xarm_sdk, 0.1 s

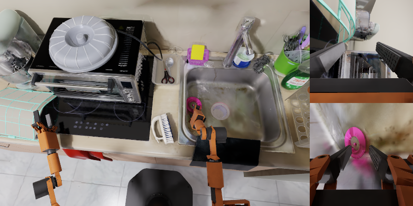R 575 -170 46, 61 0 -79, -76 27 -59, 42. L 426 581 264, 87 48 10, -15 6 99, 71. Camera 176 -14 1037, 40 7 -91, 9 -100 -4
right.set_servo_cartesian([574.5, -169.7, 46.4, -143.2, 9.6, -102.2])
right.set_gripper_position(495)
left.set_servo_cartesian([425.5, 581.4, 263.6, 84.0, 6.9, 117.9])
left.set_gripper_position(831)

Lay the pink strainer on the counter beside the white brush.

right.set_servo_cartesian([579.2, -170.0, 37.4, -143.4, 9.3, -102.2])
right.set_gripper_position(510)
left.set_servo_cartesian([425.5, 581.4, 263.6, 84.1, 6.9, 118.0])
left.set_gripper_position(850)
